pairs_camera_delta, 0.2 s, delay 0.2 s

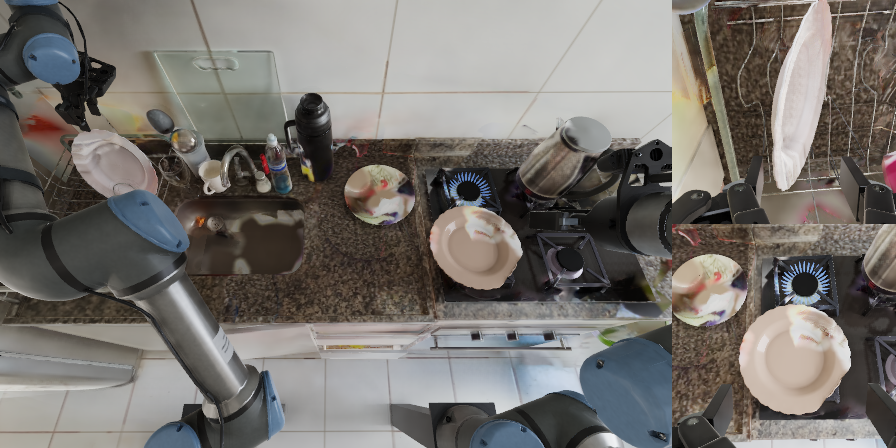R 377 -8 554, -1 -5 100, 100 1 1, 88. L -635 -268 832, -26 48 83, -6 86 -52, 54. Camera 915, 0 -45 -89

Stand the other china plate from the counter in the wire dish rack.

L: position x=+1 y=-1 z=-2 rotation rx=-0.2 ry=+0.0 rz=+0.0 grip=+1
